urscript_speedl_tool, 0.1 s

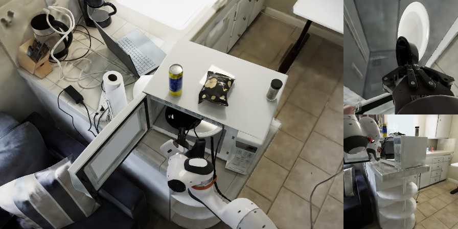R 53 1210 692, 10 37 92, -4 93 -37, 4. Camera 1322, 0 84 54, 100 0 0

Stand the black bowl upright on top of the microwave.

speedl(in_tool([-0.033, -0.019, -0.168, 0.00, 0.04, 0.04]), a=5)
rq_move(255)
